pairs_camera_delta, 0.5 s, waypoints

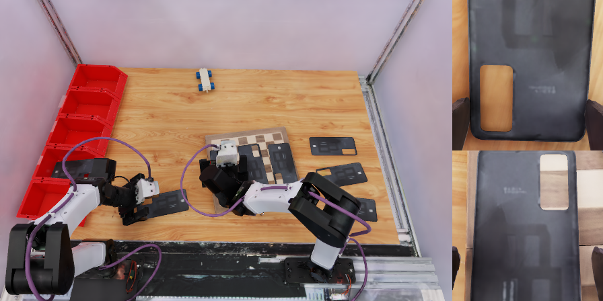R -10 64 1041, -10 -51 85, 99 -9 6, 91. L -261 176 1014, 60 25 76, 24 85 -47, 76. Camera 992, 1 -49 -87

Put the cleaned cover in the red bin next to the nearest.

R: position x=+0 y=+0 z=+0 grip=+1 | L: position x=-3 y=-9 z=-27 rotation rx=+7.2 ry=-0.5 rz=+1.0 grip=-13
